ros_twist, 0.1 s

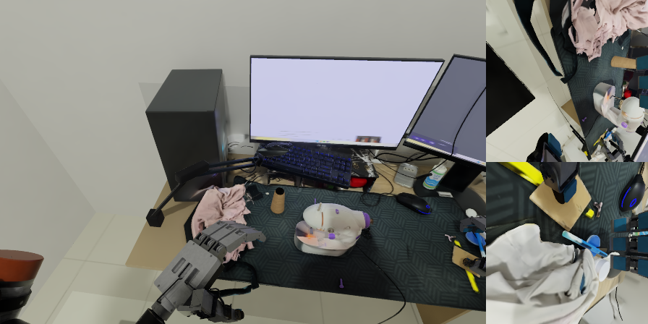R 489 -720 31, 25 -20 -95, -73 61 -32, 83, tips -100 -57 141, -129 -154 145, -100 -170 142, -74 -188 139. L 344 23 155, 0 -42 -91, 99 -10 5, 145, tips -105 36 147, -158 206 126, -127 222 126, -95 235 127. Base. Camera 128 1 743, 75 1 -66, 0 -100 -1

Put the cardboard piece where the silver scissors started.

right_twist: {linear: {x: -0.024, y: 0.016, z: -0.006}, angular: {x: 0.03, y: 0.01, z: 0.01}}
right_gripper: {position: 0.090}
right_thumb: {thumb_x: 0.000, thumb_y: 0.000, thumb_z: 0.000}
right_index: {index_x: 0.000, index_y: 0.000, index_z: 0.000}
right_middle: {middle_x: 0.000, middle_y: 0.000, middle_z: 0.000}
right_ring: {ring_x: 0.000, ring_y: 0.000, ring_z: 0.000}
left_twist: {linear: {x: 0.000, y: 0.000, z: 0.000}, angular: {x: 0.00, y: 0.00, z: 0.00}}
left_gripper: {position: 0.144}
left_thumb: {thumb_x: 0.000, thumb_y: 0.000, thumb_z: 0.000}
left_index: {index_x: 0.000, index_y: 0.000, index_z: 0.000}
left_middle: {middle_x: 0.000, middle_y: 0.000, middle_z: 0.000}
left_ring: {ring_x: 0.000, ring_y: 0.000, ring_z: 0.000}
cmd_vel: {linear: {x: 0.000, y: 0.000}, angular: {z: 0.00}}
